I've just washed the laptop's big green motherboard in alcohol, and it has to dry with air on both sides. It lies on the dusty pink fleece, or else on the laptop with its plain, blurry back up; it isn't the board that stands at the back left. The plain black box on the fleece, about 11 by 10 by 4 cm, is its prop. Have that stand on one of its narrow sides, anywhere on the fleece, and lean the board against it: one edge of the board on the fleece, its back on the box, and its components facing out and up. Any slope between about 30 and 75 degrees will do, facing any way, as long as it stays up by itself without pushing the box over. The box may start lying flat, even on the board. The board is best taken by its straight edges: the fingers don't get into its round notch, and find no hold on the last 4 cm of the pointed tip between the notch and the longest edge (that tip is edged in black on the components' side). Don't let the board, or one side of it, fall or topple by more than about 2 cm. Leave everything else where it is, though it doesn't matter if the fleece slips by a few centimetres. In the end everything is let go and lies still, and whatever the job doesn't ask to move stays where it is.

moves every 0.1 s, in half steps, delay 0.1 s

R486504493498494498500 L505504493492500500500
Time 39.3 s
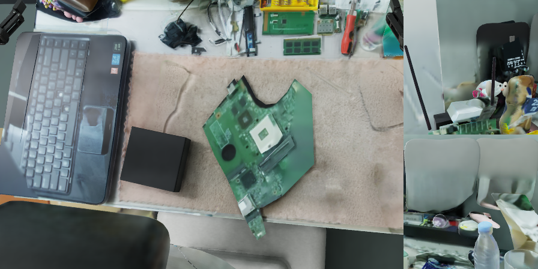C576 R540666317483529594598499518063e521654199 L379664332536530588592503461063e375654214

R474510485495490495500 L509510484484500501500
R449518470490480490495 L518518468472502504488
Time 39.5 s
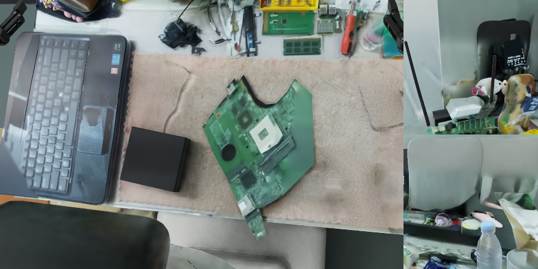C576 R537667316480531593598498521063e521654198 L380665330536534587592500462063e374654214

R430524458487472488495e532480458 L521526455462504504488e439478491
R422528449485470487494e535476454 L524530448460504506483e428472499
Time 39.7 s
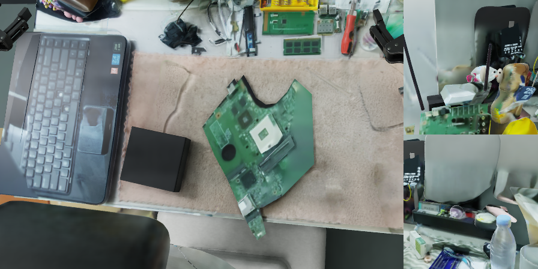C576 R529669312471536589595495532059e524652195 L383667326537546581592493461053e369652214

R427528446485472487500 L523532444459504507489
R419528446487472486494 L528532441458504505485
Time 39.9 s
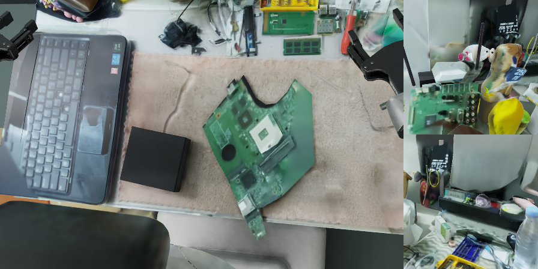C576 R523671308466540585592493539057e526651192 L385670321537556575592490462046e364650214

R417528446487472486500 L530526440460506506489
R417528446487474488495e513486477 L530528438458506505485
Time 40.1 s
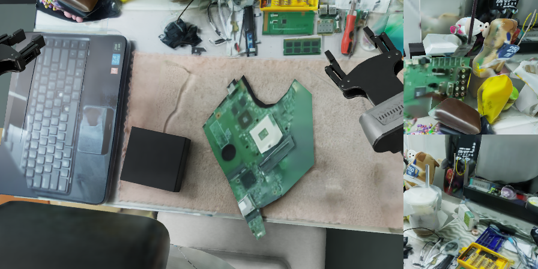C576 R512675301458547578585491552053e527650189 L389674313537569562592483464034e358647220

R417528446487474488500e516486478 L530528438458504505489
R419532448487474486495 L534528438460504504485
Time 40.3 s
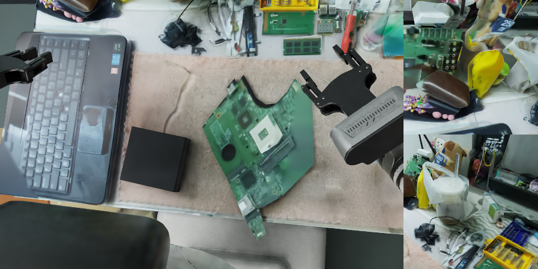C576 R502677295453552571579490560050e528649187 L392677306537579549592478467025e355645225

R420534450487474486500 L533530436460506503489
R417536455485472487494 L533530436458506503488
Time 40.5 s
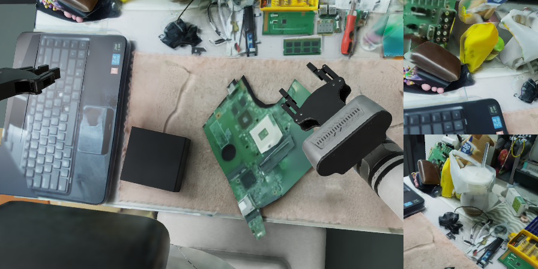C576 R494681289449558563572490568047e528648188 L396680300537585536591473469016e353644231

R414536461485470487500 L534530438458504503492
R412536464487468486500e517508539 L534530439460504503494
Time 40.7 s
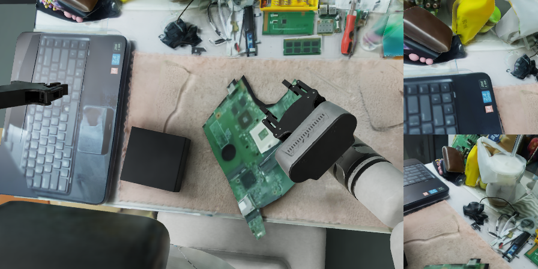C576 R484685285445564554564491576044e529649191 L399684293537591522591469473008e354642237

R412536464489470488500e514508546 L532532440460504503500
R417534458489470486500 L532532440457504501496e497478544
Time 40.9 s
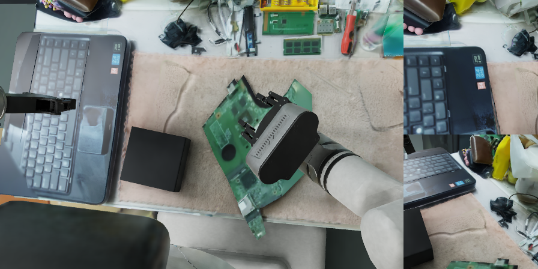C576 R475689281443569544555492583043e530650195 L402687286535593507592467478002e355641242

R417532456489472486500 L533532442457504501500e494476540
R416528453489470488500 L522532450460504503500
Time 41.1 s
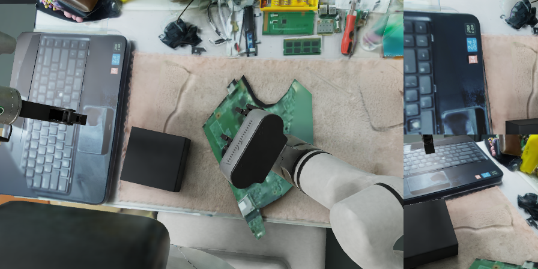C576 R466693276442574535546494589043e529652201 L406691280535593491592464483000e355640246

R421526445487470488500e497508562 L527532453459504501500
R435524446490474490500e507502560 L526530458461504500500
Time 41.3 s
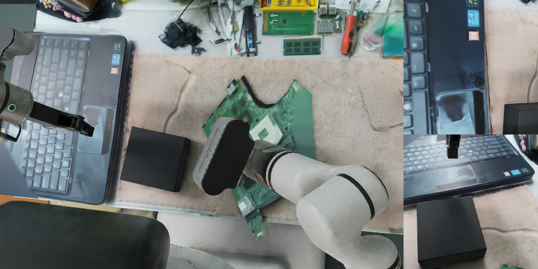C576 R458696270442577525536497593043e528653207 L408695275535591477592462488000e357639250

R449522452492476490500 L521526465467504499500e514486536
R471516469494484491500 L514518479478502501500e502482526
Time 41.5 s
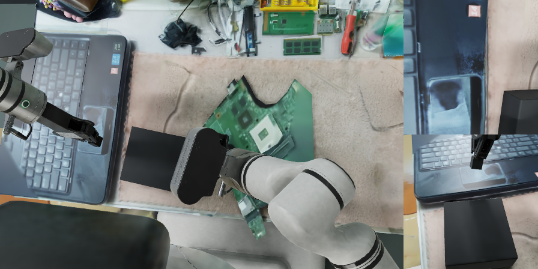C576 R453698264443581517528499596043e528653212 L410698271535587465591460492000e359638254

R477506480497488497500 L506510490488500501500
R490504492e515494521 L503504497
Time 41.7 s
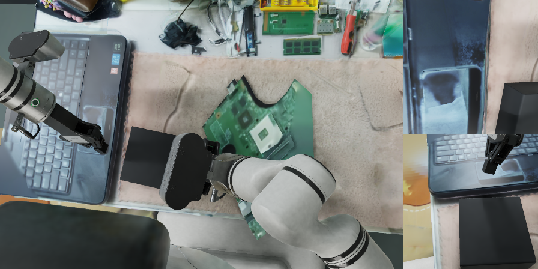C576 R450699262444581514524500597043e527653215 L411699270534585461592460494000e359637255

R497502497e518492517
R502502502
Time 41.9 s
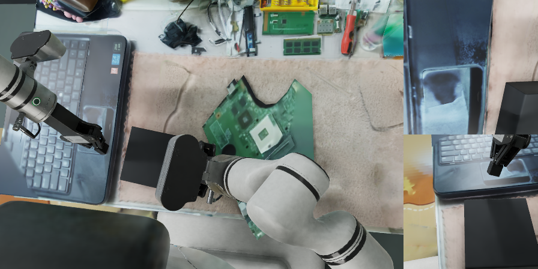C576 R450699262443581513523500597043e528653216 L411699270534585460592460494000e359637256

hold
hold
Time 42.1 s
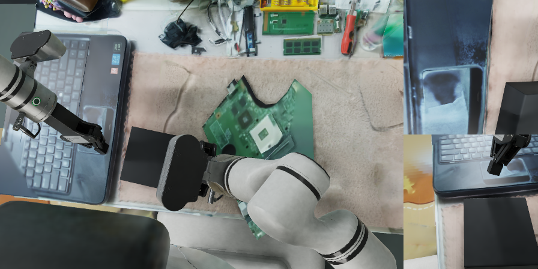C576 R450699262444581513523500597043e529653216 L411699270534585460591460494000e360637256

hold
R502526498 L509524496
R501550496 L517550492
R498556498 L517556492
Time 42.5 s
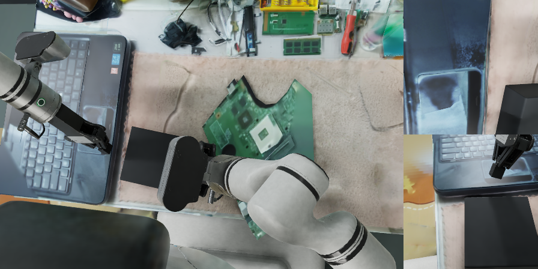C576 R449703261443581513522500598043e529653214 L412702269535585460591460493000e361638255

R491550504e508498498 L513550495
R483526506e507496515 L515528495
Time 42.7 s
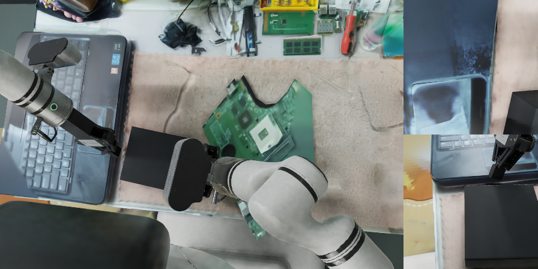C576 R448710261443581513523501597043e529653213 L414709269535585460591460493000e363640254

R483506506 L519508494
R481496506 L518500496
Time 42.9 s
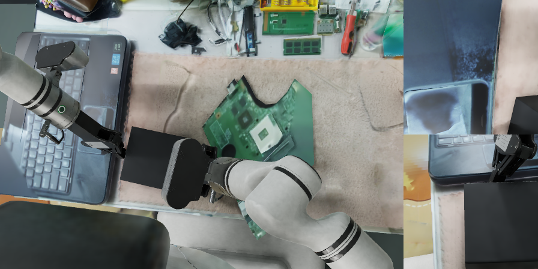C576 R447711262444582513523501597043e530652214 L416710268535585460591460494000e364641254

R484496503 L514500497
R490496500500498500500e514492528 L511500494500498500500
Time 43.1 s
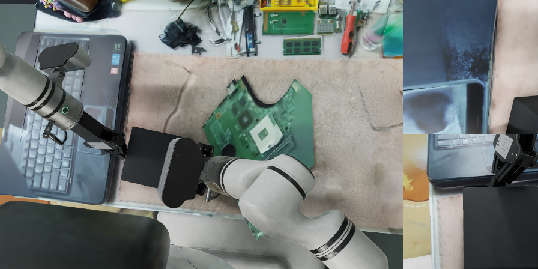C576 R446711262445582513523500597043e529652216 L416711268534585460592461494000e364641254

R490494500500494502500e522488534 L508498490500494498500
R491492498502484502500 L508498478499486496500
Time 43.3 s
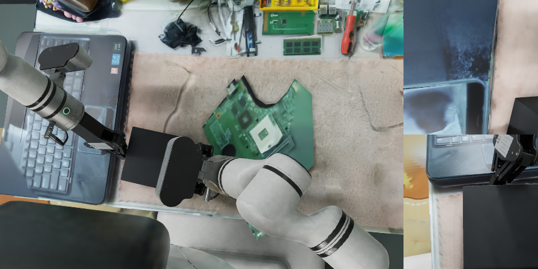C576 R446711262445583512522501597043e530652218 L416711268533586461592462495000e364641253

R489492496501478504500 L506498472499478496500
R489492496501474504500 L507498466499474496500
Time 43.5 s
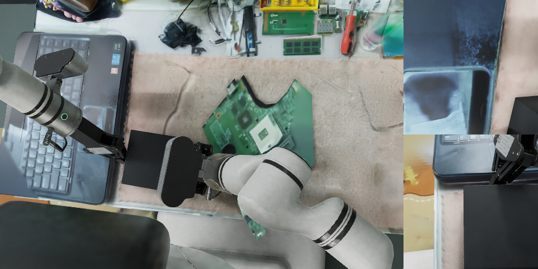C576 R446711262444583507513500599043e532650222 L416711264537586464592462503000e362643247

R489492496501472504500 L507498466500472498500
R486492493499472504500 L508498463500472498500
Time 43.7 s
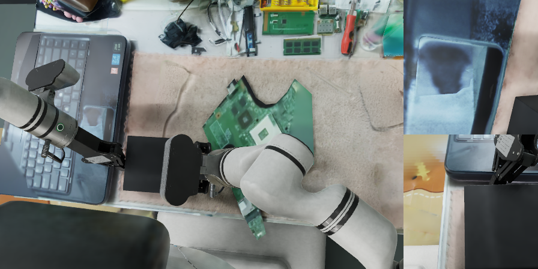C576 R446711261444583502503500600043e533649227 L416711261540586467592462512000e360645241

R486492493498474502500 L509498465501472496500
R487492495498484502500e504484536 L510498479501482496500
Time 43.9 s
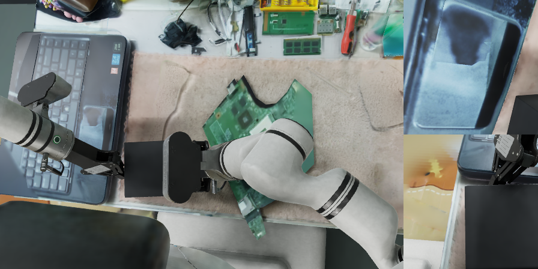C576 R446711261444583496493500600043e534647231 L416711257543586472590462521000e358646234

R487492495499486504500e502486530 L509496484501484496500
R489492496501482504500 L511496483502484498500
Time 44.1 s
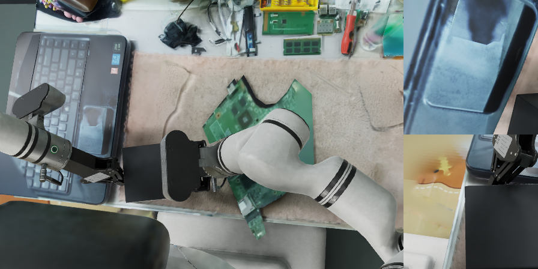C576 R446711260444583493488500599043e534646234 L416711255544586474589462526000e358647229

R489492494500486502500 L509498486500486498500
R489492494498490502500 L510498492501490496500
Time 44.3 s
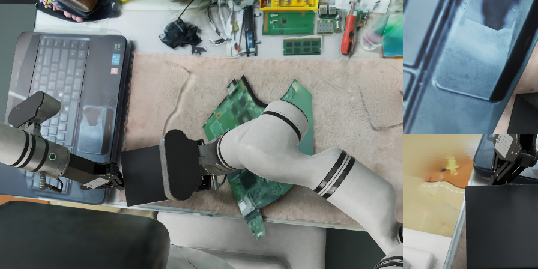C576 R446711260445583491483500599043e534645237 L416711253546586476587462530000e358647225

R489494494499490504500 L509496492501490496500
R493492495499494504500 L503498495502494498500
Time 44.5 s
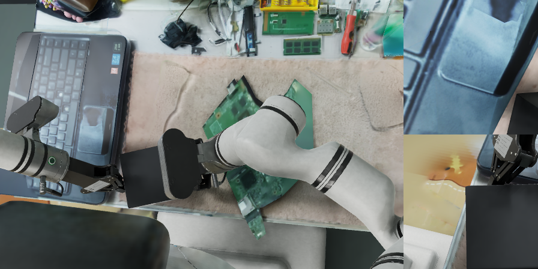C576 R445711260445583489480500598043e533644238 L416711252547585478586461533000e358648223

R500488498 L498500498
R502490500 L496500501
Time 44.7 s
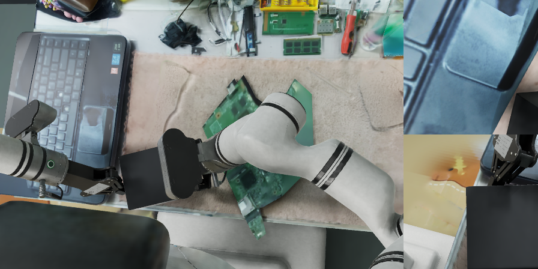C576 R445710260444582488479500598043e534644238 L416711252547585478586461533000e358648221

R498492498 L500500502
R498492498
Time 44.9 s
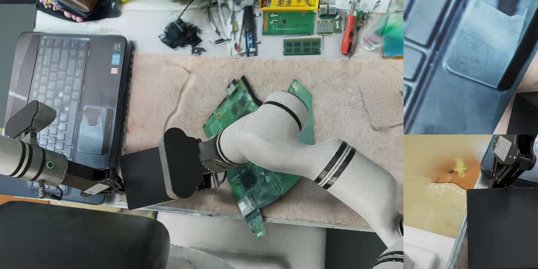C576 R445710260444582488479500598043e534644238 L416711252548585478586460533000e358647221

R498494500
R498496500
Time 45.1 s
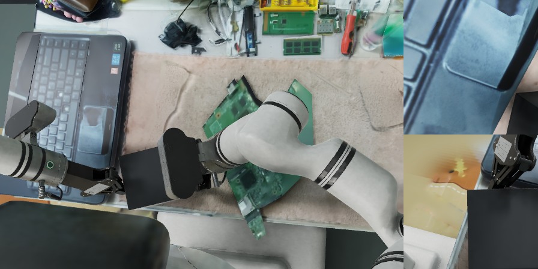C576 R445709260444582488479500598043e534644238 L416711252548585478586460533000e358647221

R498496498
R498498498
R498498500
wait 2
R494496499 L507500503
R487496499 L511500504
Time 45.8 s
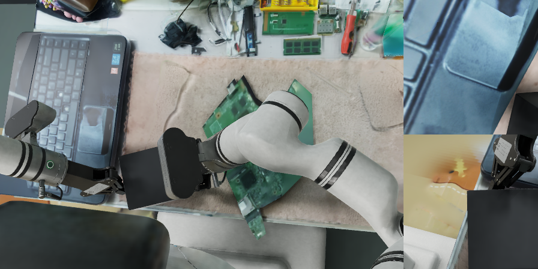C576 R445709260444582488479500598043e534644239 L416711252548585479586461534000e358648221

R494496499 L515480503500500502500
R498496500 L521462504498502502500
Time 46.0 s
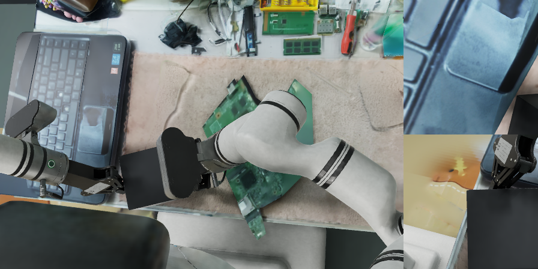C576 R445709260445582488479500598043e534643239 L416710252546586479586463535000e358648223

R504498501 L532448505500506502500
R508500500 L539440508500506502500
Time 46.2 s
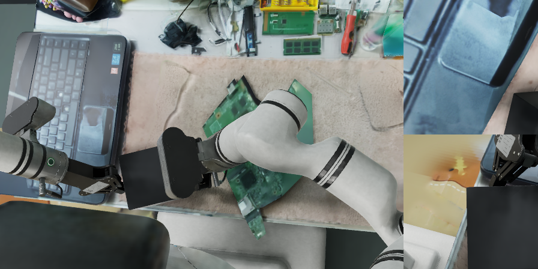C576 R447709260445583488478500598043e534643239 L417706253543587477587466535000e359648227

R510502500 L549440510500506502500
R510502500 L555444511500506502500
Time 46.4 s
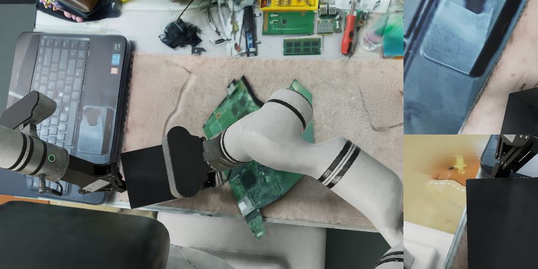C576 R449710261445583488478500598043e535643238 L421700253540588476588469535000e361648233

R508504500 L558452512502508502500e521486579
R504504501 L556458513502506502500e518478582
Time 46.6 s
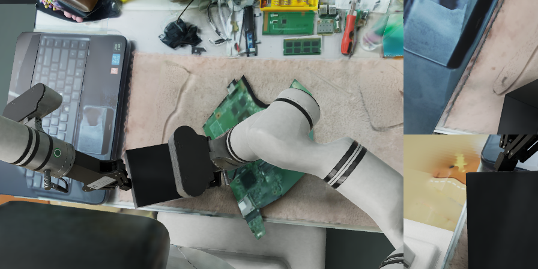C576 R451711261446583488478500598043e537643237 L426695254538589475590471534000e363647241

R500504502 L552466513500506502500
R497504503 L548474512500506502500
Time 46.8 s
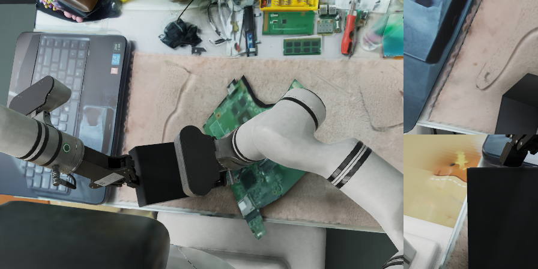C576 R453713261446583488478500598043e537643236 L431692255537589474590472532000e366645248

R494502501 L543484509501504504500
R494502501 L541490510e521476549
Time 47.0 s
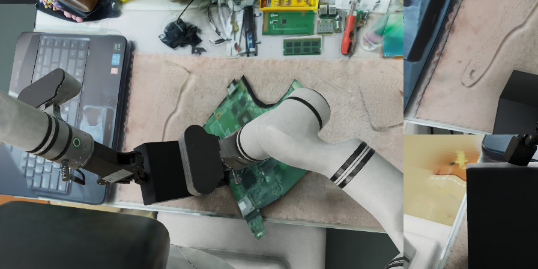C576 R453714261446583488478501598043e537643236 L434690256536590474591473532000e368644252

R507494505 L539494510501504504500e516472548
R520486506 L537498510
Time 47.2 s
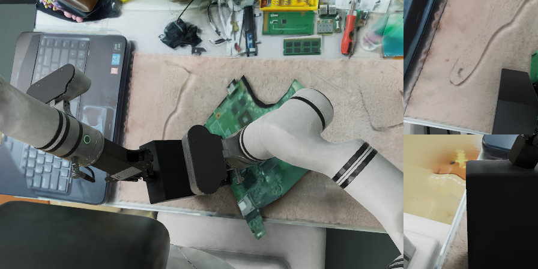C576 R455714261445583487478500598043e539642235 L439688257534590473592474531000e372642258

R528480508 L537500510501502504500
R532480507 L528502508500502508500
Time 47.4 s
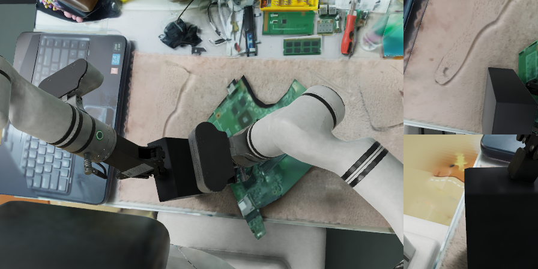C576 R456711262443581488478500598043e541641235 L444688258535590473592474530000e375640261

R542486507 L526504507500504508500e530476536
R540486506 L522504506500504508500e523476532
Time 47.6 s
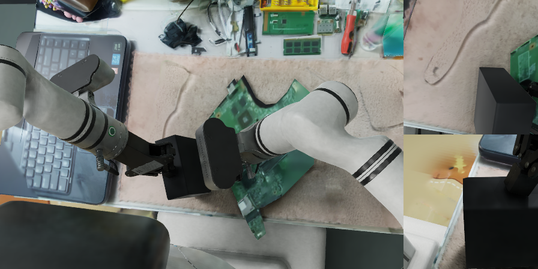C576 R460710263443581488479500598043e543640234 L448688259533590473592475530000e378638264

R532490505 L509504504500502508500
R525474503 L501478504
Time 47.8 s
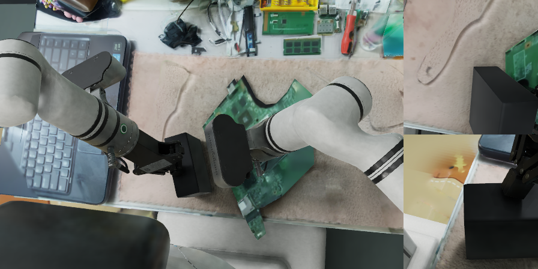C576 R463708264443581488479500598043e545638234 L449688259530591472593478529000e380636267

R525452503 L498452500
R519468502 L496466501
